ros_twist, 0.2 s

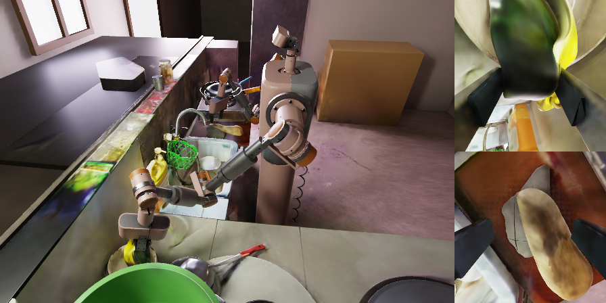R 390 -435 232, 20 -12 -97, -54 -84 0, 77. L 465 571 279, 32 -22 -92, 93 28 26, 49. Camera 92 1125 1059, 12 -82 -56, -99 -14 0

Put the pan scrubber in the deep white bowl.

right_twist: {linear: {x: 0.000, y: 0.000, z: 0.000}, angular: {x: 0.00, y: 0.00, z: 0.00}}
right_gripper: {position: 0.078}
left_twist: {linear: {x: 0.002, y: 0.026, z: -0.001}, angular: {x: 0.05, y: 0.01, z: 0.00}}
left_gripper: {position: 0.042}
